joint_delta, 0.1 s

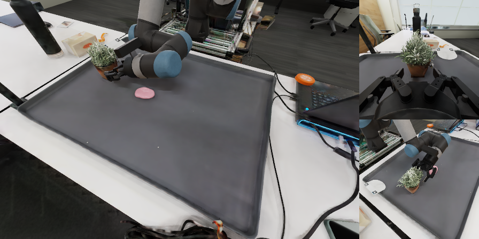R joints -184 -49 107 -145 -158 94, 570 -131 60, -8 -92 -38, -100 9 0, 85. Camera 921 311 408, -55 -24 -80, -43 90 3

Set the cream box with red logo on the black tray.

R521480487580502552501
